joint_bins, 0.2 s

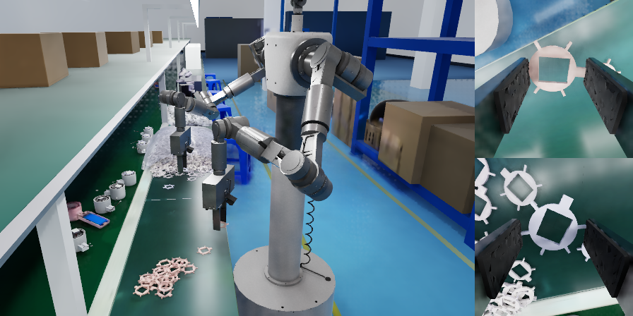R joints 151 -90 -134 -68 41 113 -114, 468 -125 74, 1 1 -100, 36 93 1, 49. L joints -120 -49 159 -123 -42 93 139, 382 393 74, 1 0 -100, 51 86 0, 43. Torso joints 286. Base. Camera 538 1382 663, -20 -92 -34, -98 21 0

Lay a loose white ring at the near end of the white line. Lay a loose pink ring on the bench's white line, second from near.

125 127 132 128 121 130 124 122 129 128 128 128 128 128 128 106 128 128 128 128
